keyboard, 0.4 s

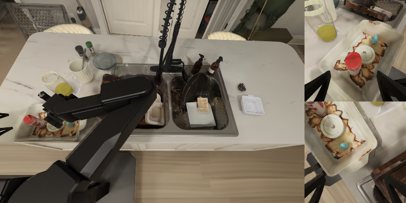R -371 596 222, -29 94 17, 52 0 86, 99. L -657 621 182, 66 57 49, 59 0 -81, 77. Base. Camera 792, 4 90 44, 100 -4 0

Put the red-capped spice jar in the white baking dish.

esc
